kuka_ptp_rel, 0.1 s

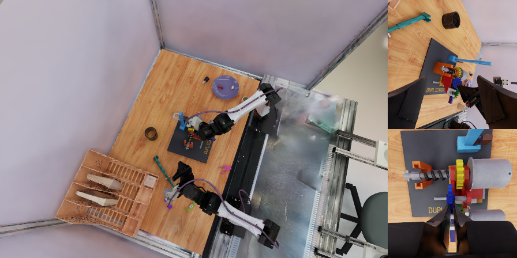R joints 50 98 80 -45 26 42, 296 -44 132, 60 1 -80, 2 -100 0, 7. L joints -8 60 47 -15 13 -61, 322 191 222, 82 -34 -47, 27 -51 82, 84. Camera 214 303 1349, 10 -28 -95, -94 -34 0

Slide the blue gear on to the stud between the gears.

R: PTP_REL {A1 -0.04, A2 -0.04, A3 -0.08, A4 0.07, A5 0.00, A6 -0.01}
R: GRIP(0.0)
L: GRIP(84.2)
